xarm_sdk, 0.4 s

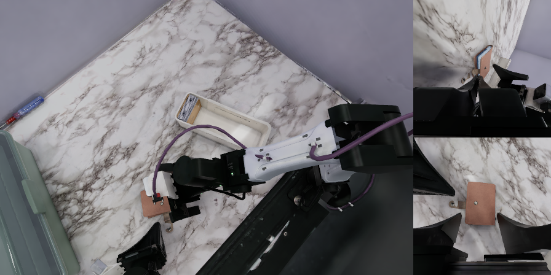R 262 21 44, 38 70 -60, 88 -47 0, 87. L 232 111 46, 72 -38 -58, 51 -27 82, 0. Camera 149 3 752, 21 -22 -95, -72 -69 0
right.set_servo_cartesian([262.0, 21.4, 44.2, 180.0, -52.9, 61.8])
right.set_gripper_position(839)
left.set_servo_cartesian([232.1, 110.8, 45.8, 125.3, 0.2, 62.3])
left.set_gripper_position(0)

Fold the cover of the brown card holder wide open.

right.set_servo_cartesian([259.1, 14.8, 30.9, 180.2, -51.6, 60.6])
right.set_gripper_position(841)
